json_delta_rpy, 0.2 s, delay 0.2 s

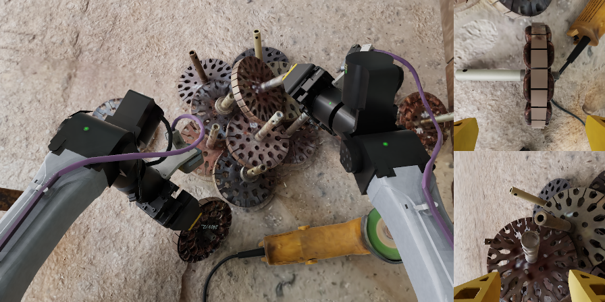R 462 -110 215, 69 37 -62, -21 -71 -67, 47. L 239 95 151, -18 -43 -88, -47 -75 46, 76. Camera 145 -5 788, 30 3 -95, 9 -100 0

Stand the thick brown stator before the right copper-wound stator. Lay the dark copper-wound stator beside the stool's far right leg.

{"right": {"grip": 0.49}, "left": {"position": {"x": 0.3, "y": 0.0, "z": -0.3}, "rotation": {"roll": -0.3, "pitch": 0.0, "yaw": 0.1}, "grip": 0.81}}
